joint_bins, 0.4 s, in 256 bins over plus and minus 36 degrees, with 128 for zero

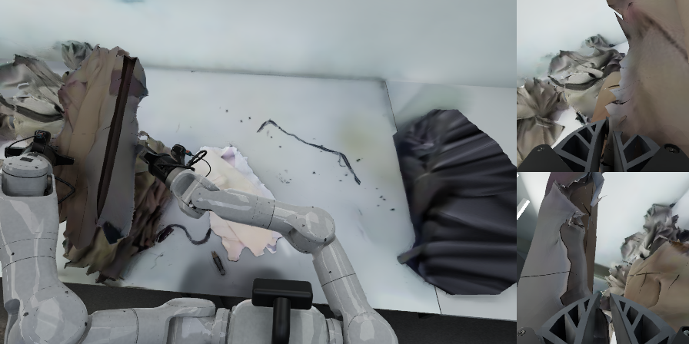R joints 4 -111 14 -64 148 -23 -25, 438 428 439, 58 81 1, 28 -19 -94, 10. L joints -108 -45 118 -79 -96 29 -19, 421 679 451, 77 43 -48, 19 -87 -46, 10. Camera -95 43 1141, 57 3 -82, 8 -100 1

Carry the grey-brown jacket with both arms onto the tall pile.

127 124 117 133 135 124 138 0 129 137 134 137 132 121 120 0
